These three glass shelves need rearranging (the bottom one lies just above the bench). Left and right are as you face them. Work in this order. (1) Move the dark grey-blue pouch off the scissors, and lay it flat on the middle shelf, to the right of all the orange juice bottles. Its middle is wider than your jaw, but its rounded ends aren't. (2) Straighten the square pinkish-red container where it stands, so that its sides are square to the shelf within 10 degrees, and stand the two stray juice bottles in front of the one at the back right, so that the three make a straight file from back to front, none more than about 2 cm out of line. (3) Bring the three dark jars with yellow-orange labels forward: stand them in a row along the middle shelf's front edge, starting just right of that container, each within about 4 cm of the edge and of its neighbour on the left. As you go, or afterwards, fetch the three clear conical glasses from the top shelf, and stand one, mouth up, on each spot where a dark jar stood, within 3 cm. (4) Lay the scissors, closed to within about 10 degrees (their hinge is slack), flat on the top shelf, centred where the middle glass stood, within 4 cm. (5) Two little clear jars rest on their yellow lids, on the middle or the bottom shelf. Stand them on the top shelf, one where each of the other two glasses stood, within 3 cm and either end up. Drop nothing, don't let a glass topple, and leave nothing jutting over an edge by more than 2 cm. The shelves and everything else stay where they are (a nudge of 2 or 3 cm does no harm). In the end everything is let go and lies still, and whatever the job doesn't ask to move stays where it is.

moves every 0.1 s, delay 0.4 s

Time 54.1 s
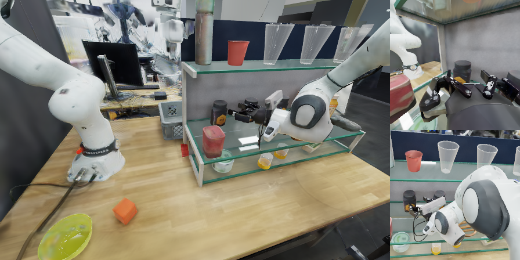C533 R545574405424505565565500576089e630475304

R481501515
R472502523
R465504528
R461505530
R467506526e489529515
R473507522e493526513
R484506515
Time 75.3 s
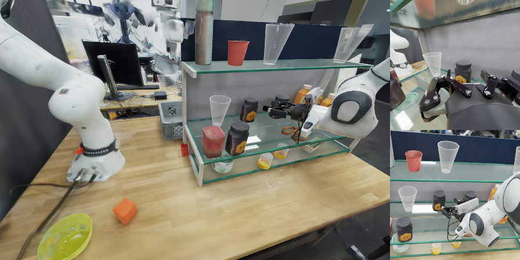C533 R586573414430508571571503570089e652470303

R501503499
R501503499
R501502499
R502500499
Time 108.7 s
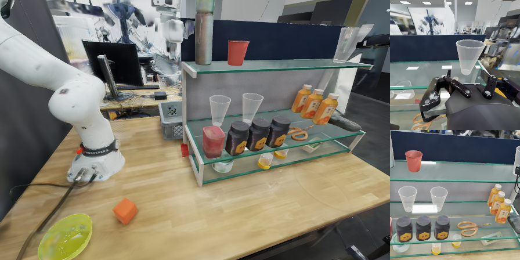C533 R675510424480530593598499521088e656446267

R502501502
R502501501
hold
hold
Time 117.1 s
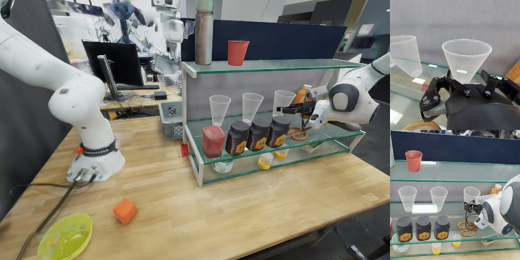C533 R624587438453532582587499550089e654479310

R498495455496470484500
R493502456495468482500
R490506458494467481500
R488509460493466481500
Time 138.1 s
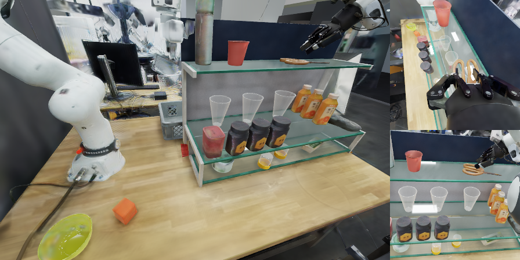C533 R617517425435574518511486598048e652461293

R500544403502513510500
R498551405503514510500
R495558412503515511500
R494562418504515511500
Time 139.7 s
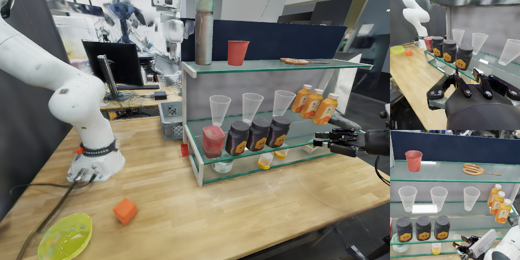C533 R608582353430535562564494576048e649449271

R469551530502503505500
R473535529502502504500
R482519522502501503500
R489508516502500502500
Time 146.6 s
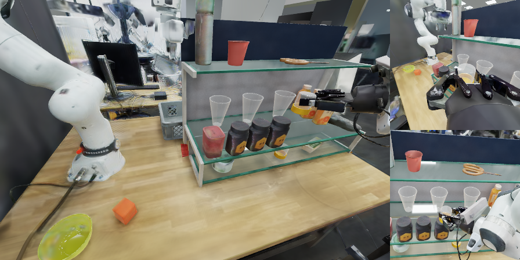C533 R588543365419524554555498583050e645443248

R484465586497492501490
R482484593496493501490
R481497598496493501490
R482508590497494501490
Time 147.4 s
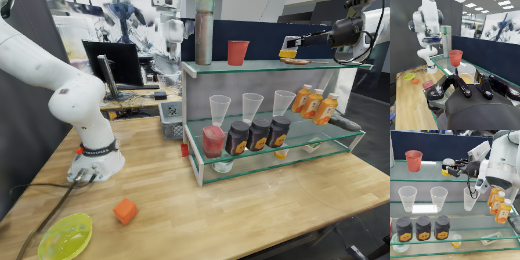C533 R582509402413524543544497590050e647446265

R493519512
R495511506
R496505503
R497502501
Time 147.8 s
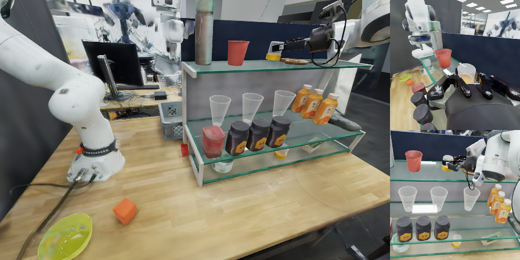C533 R579515419412523540542499591050e649454283

R497501500
R497502500
R497502500
R498502500
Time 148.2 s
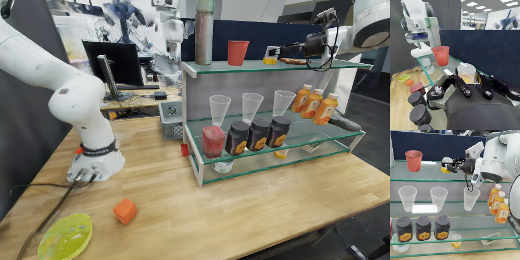C533 R578518421411523540541501591050e649456287

hold
hold
hold
hold
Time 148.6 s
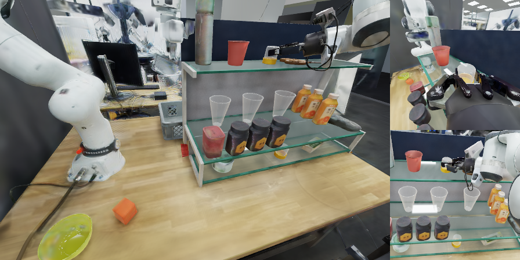C533 R577518421411524539540499592050e648456287

hold
hold
hold
hold
hold
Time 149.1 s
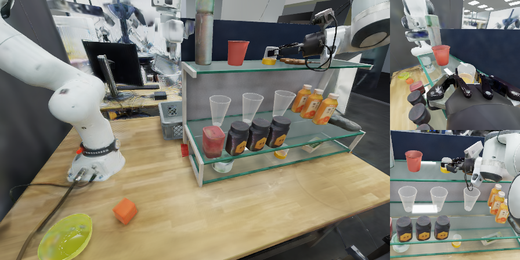C533 R577519421411525539540499592050e648457288

hold
hold
R501499499500500500523
R500500500500500500523
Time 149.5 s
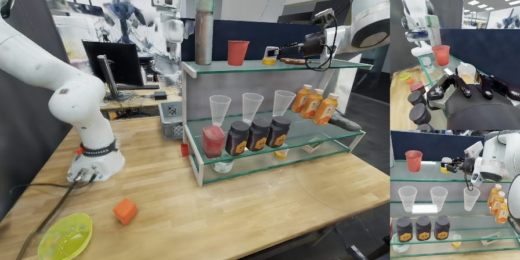C533 R577519421411525538540500592049e648457288

R505498498500500500523
R509496496500500500516
R520491491500500500507
R530487486
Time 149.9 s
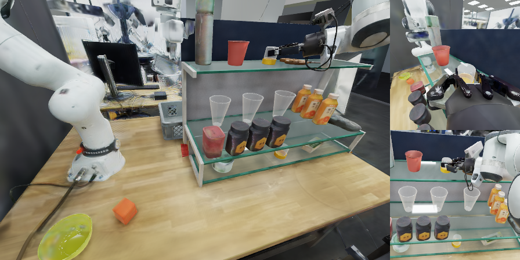C533 R577519421411524538539500592049e648457288

R538488475500502500500
R542491465500503500500
R543503446500505500500
R543512431500507500500
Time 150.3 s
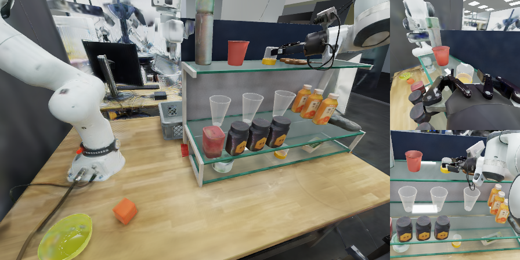C533 R580517421411524538539500592072e649456287

R542525419502510500500
R541534411503512501500
R538547411503513501500
R537556413504515501500
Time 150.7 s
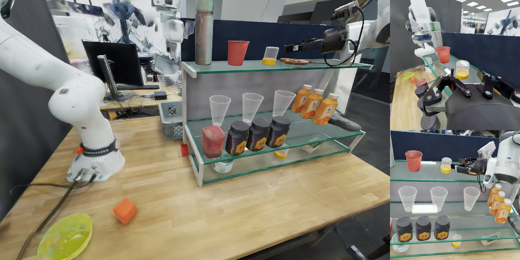C533 R591515414411524539541501591072e651452279

R534565422504516501500
R531572430504516501500
R528578441504517500500
R526581450505517500500
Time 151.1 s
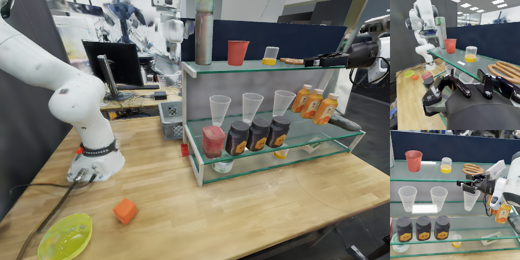C533 R602525394415523548549502587072e651445264

R524586459505517500500
R523591466504517500500
R522597474503517499500
R521601480503517499500
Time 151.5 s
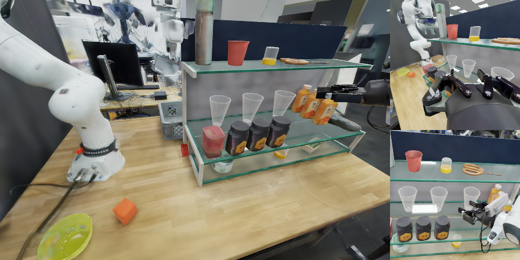C533 R609547375422520560561502579072e651444259

R519604488502517499500
R518607495502516498500
R514600509501514498500
R510592522501512498500
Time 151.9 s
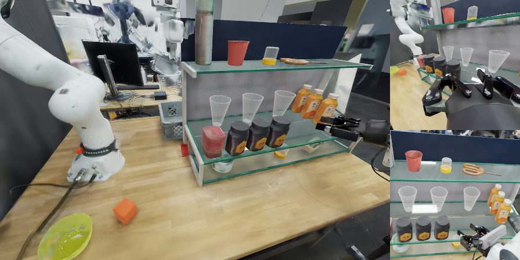C533 R614568365430516570571502570072e654448271

R504576535501510497500e507574557
R499562543501509497500e501562542
R492544540501506497500
R487530534501504497500
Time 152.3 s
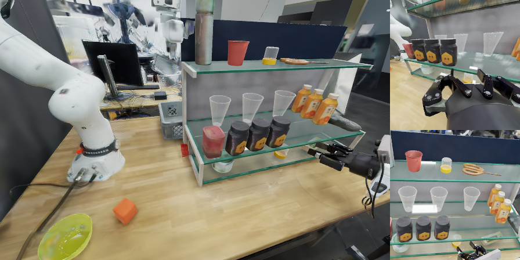C533 R618597362442514580581502559072e661467299

R490520521500503497500
R494515510499503496500
R498512502498503496500
R500510498498503496500
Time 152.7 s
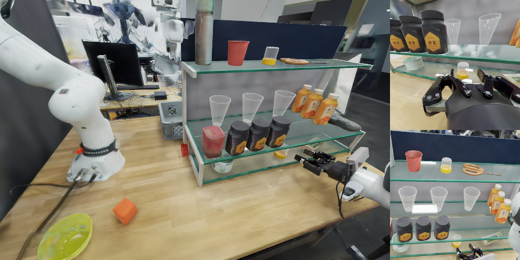C533 R619612373447512584585502553072e663484312

R500510497498503496500
R500509497498502496500
R499508496498502497500
R500505497499501498500
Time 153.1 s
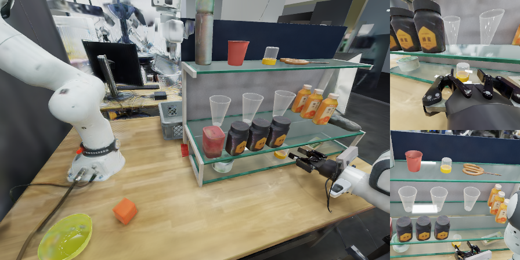C533 R617614378448510584585502553072e662488314

R501502498
R502500499
R502499499
R502498499
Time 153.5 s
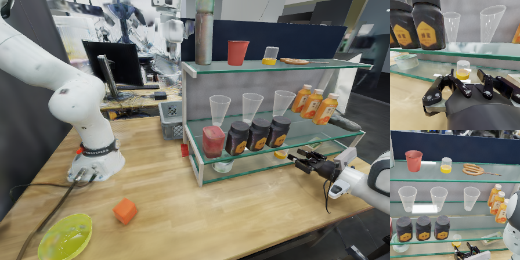C533 R616616378449513585586501551072e661488315

R501498499
hold
hold
hold
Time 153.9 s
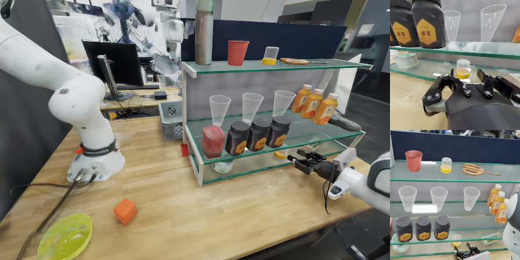C533 R617617377450514585586500551072e662489315

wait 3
R498499503
R496500507
R490501516
R486503526
R482506532
R481508534
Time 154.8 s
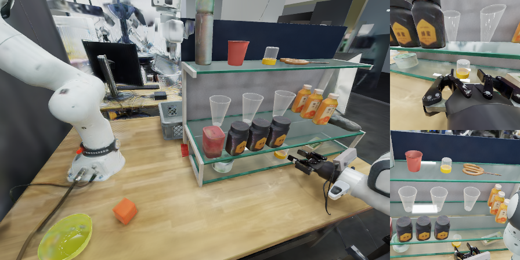C533 R617617377450514585586500551072e662489315

R482510529e498513506
R485512524e501515506
R491512517
R498511511
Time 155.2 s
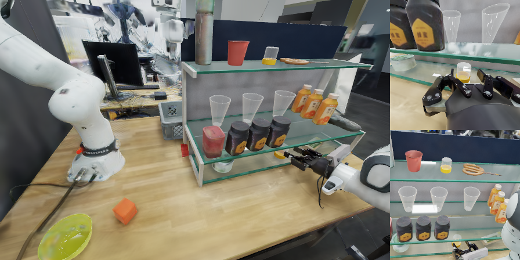C533 R614616382450513586586499551072e661489315

R501510507
R501509505
R500508505
R500507505
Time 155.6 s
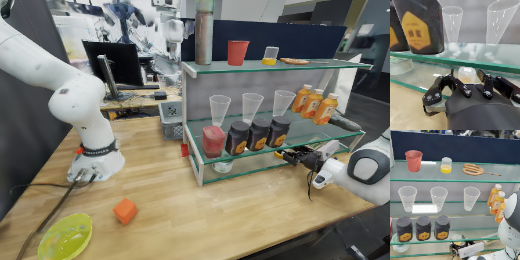C533 R609616388449513585586499552072e660490315

R499507505
R500505503
R500503502
hold
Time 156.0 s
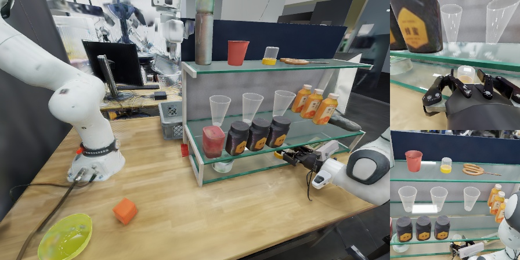C533 R609617389449513585586500551072e661491316

hold
hold
hold
hold
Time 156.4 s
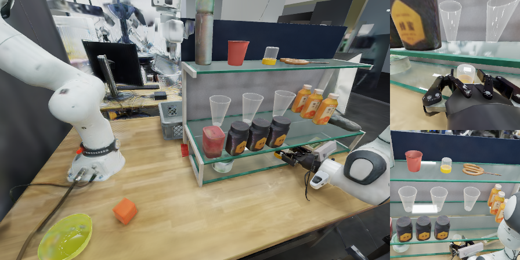C533 R609619390450513585586500551072e661493317

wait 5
R500499499499500499460
R500499499499500499460
R500498500500500500460
R499497500500500500460
R500494499500500500460
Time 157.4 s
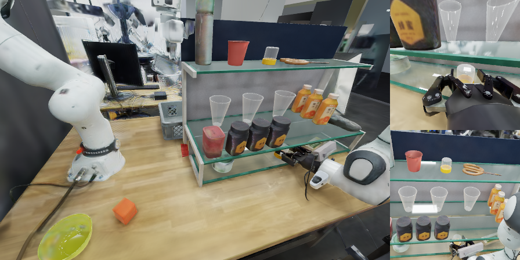C533 R609619390450514585586500551071e661493317

R500490499500500500460e509492495
R504487490500500500460e513488493
R509485482
R519488464
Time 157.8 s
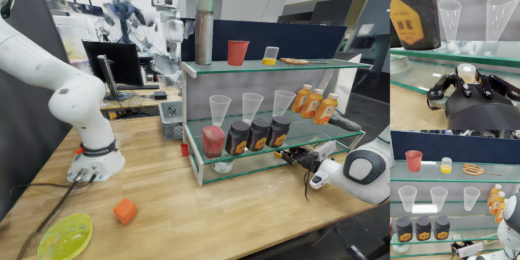C533 R609619390450514585586500551050e661493316

R524490450
R530488440502497500490
R535485435502497501490
R538471443503497501490
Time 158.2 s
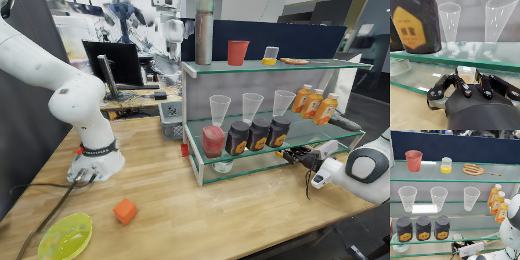C533 R610617388451515586587500550050e663491315

R538456453503497501490
R539434470503497501490
R540418484503497502490
R536404498502496502490
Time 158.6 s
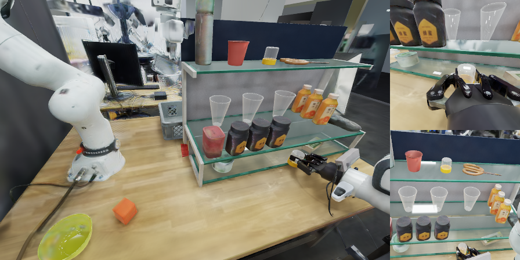C533 R619617373450517585586500550050e669486312

R533398506501496502490
R528396513500495501490
R525396516500495501490
R523399519500495501490
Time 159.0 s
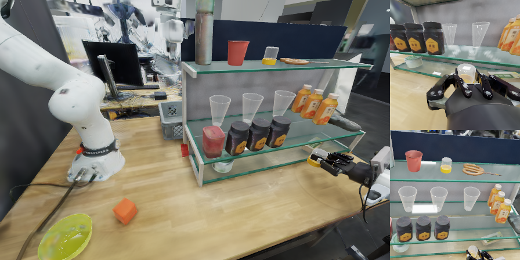C533 R632603365450515585586499551050e672473302

R523402521500496502490
R523406525499496502490
R524409530499496502490
R526413538499495501490
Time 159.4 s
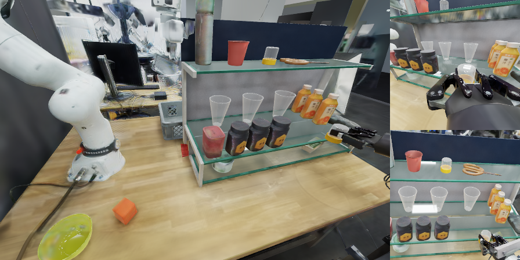C533 R641575372448515584585498553050e665453280

R527417544499495501490
R528424552499495501490
R529431559499496501490
R530441568498496501490
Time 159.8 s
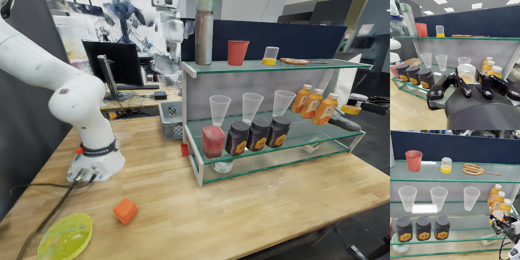C533 R649548380446514583584499555050e656444260

R531450575498496501490
R532466585498495501490
R532479594497495501490
R532496599497495501490
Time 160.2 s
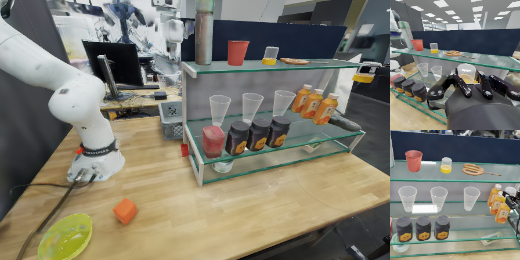C533 R657523394444513582583498556049e654443255

R531506602497495501490
R525516593498496501490
R521521584498496501490
R514528564498496501490
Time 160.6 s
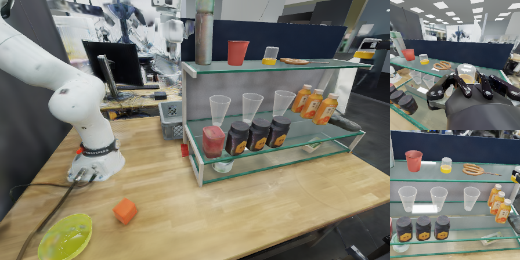C533 R665508415443513581582498558049e659446265

R510531546498497500490
R506530529498497500490
R503527518498497499490
R501519512498497499490
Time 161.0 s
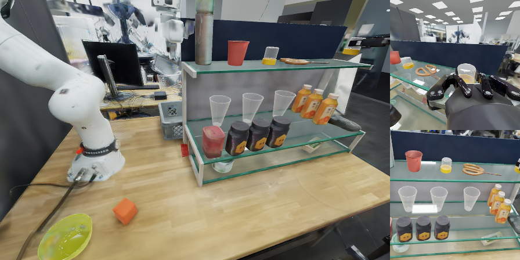C533 R673509438442513580581499559049e667456283

R500513508499497499490
R499509506499497498490
R499508505499497498490
R499509505499497498490
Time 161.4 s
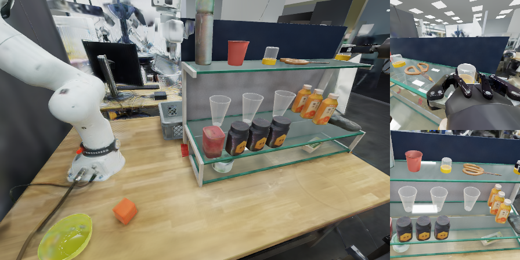C533 R675515445441513580581500559049e671462291

R499510505499497499490
R499509504
R499506503
R500503502
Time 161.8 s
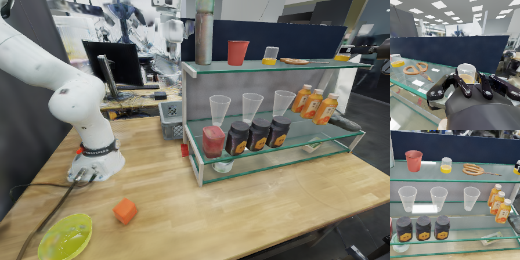C533 R675516446441513580580500559049e671463292

hold
hold
R500499498
R499499498
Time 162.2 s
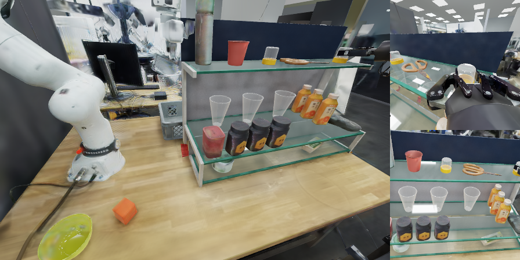C533 R675518447440514579580499561049e672465294

R499499498
R499499498
hold
hold
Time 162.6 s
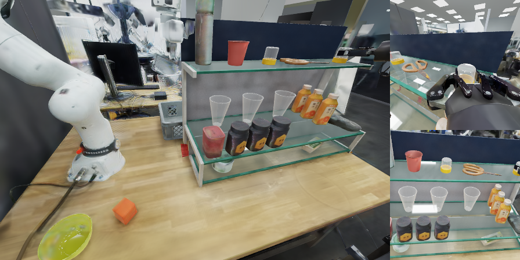C533 R675518447439514578579500561049e672465295

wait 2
R500499499500500500523
R500499499500500500523
R503498494500500500523
R506496490500500500516
R514493480500501500507
R519490471
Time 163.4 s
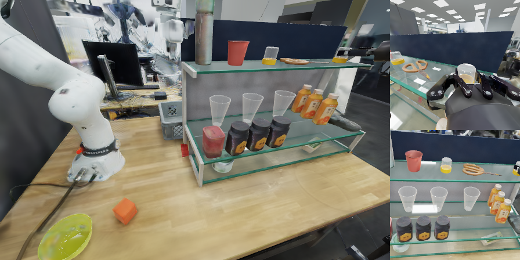C533 R675518447439514578579500561053e672465294

R527485456
R532481445
R531479439
R527477437
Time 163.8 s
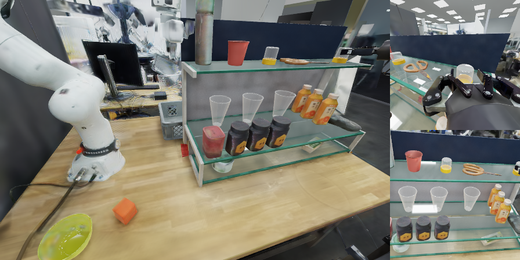C533 R677517446439513578579500561072e672464293

R517481444
R510485452
R503490464
R500494472
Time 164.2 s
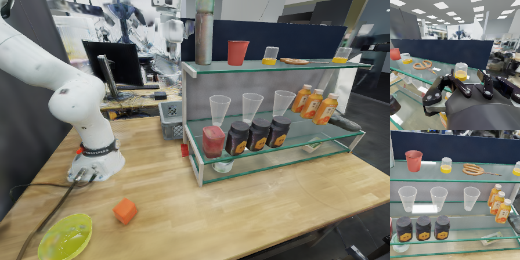C533 R688511433440513579579500561072e673458285

R499499482
R498501488
R498503493
R499503495
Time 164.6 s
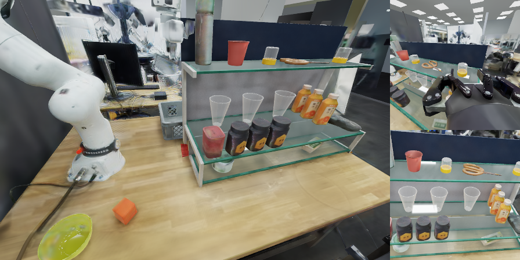C533 R692505421440513579579500561072e671453276

R499502496
R499502496
R499501496
R500500497
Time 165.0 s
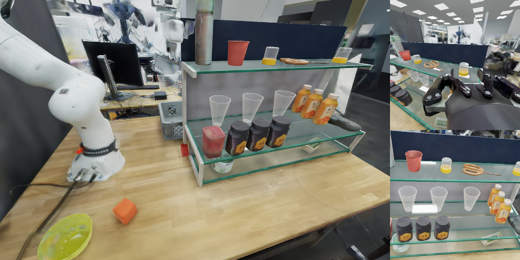C533 R692504418440513579579500561072e670451274

hold
hold
hold
hold
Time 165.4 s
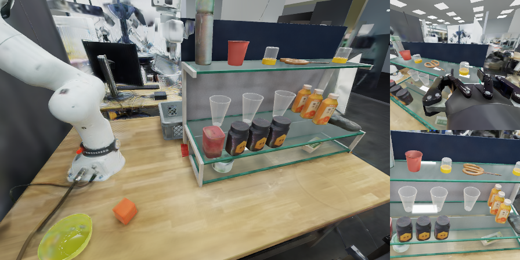C533 R692505417440514579579501561072e670451273

hold
hold
hold
hold
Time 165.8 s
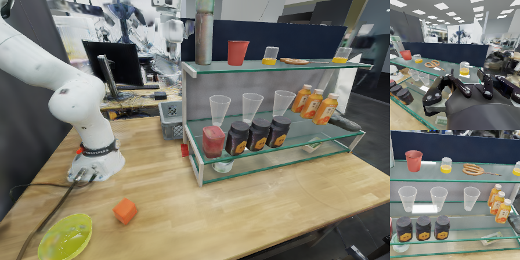C533 R692505416440514579579500561072e670451273

hold
hold
hold
hold
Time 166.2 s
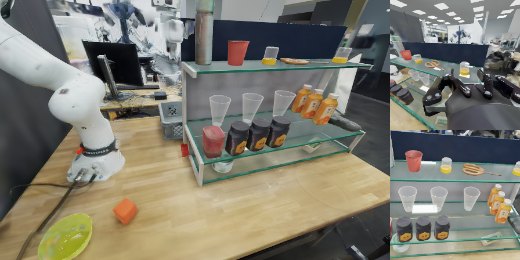C533 R692505416440513579579501561072e670451273

hold
hold
hold
hold
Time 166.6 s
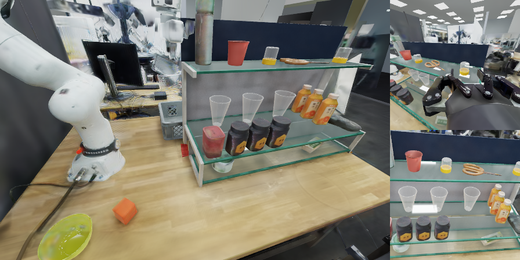C533 R692505416440513579579500561072e670451273

hold
